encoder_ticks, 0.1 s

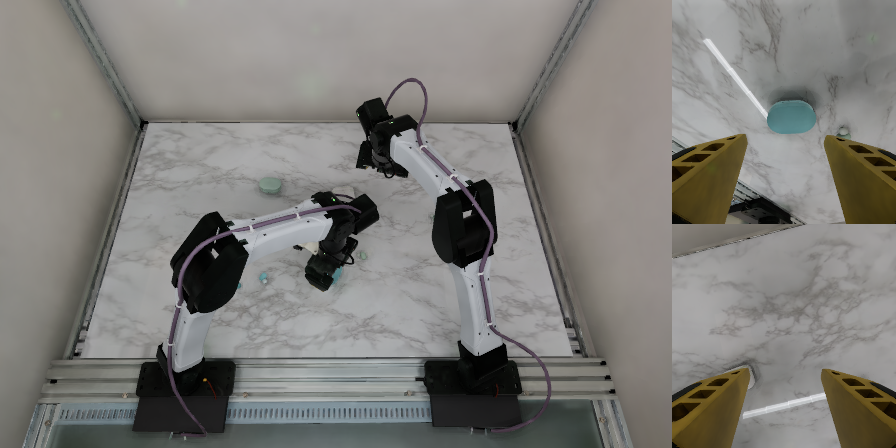R joints 25 130 118 -57 15 33, 501 -135 109, 41 -10 -91, -23 -97 1, 74. L joints -52 117 91 -63 -1 -112, 236 -3 59, 1 1 -100, 86 -52 1, 76. Camera -164 1 956, 50 -1 -86, -1 -100 1
2330,3530,3388,1397,2222,2427,74,1455,3383,3078,1332,2032,773,76

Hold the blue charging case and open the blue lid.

2334,3497,3327,1444,2215,2410,66,1485,3372,3063,1346,2090,942,77
